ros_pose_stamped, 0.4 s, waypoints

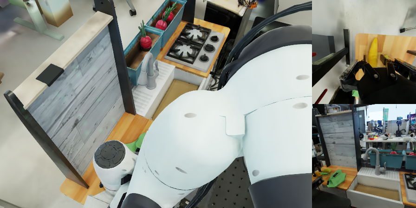R 535 181 21, 1 0 -100, 99 16 1, 54. Camera 338 324 857, 28 -51 -81, -87 -48 0
pose: {position: {x: 0.5350, y: 0.1814, z: 0.0210}, orientation: {x: 0.649, y: 0.761, z: 0.002, w: 0.002}}
gripper: {position: 0.0537}

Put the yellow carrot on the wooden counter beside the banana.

pose: {position: {x: 0.5326, y: 0.1815, z: 0.0678}, orientation: {x: 0.650, y: 0.760, z: 0.002, w: -0.001}}
gripper: {position: 0.0612}
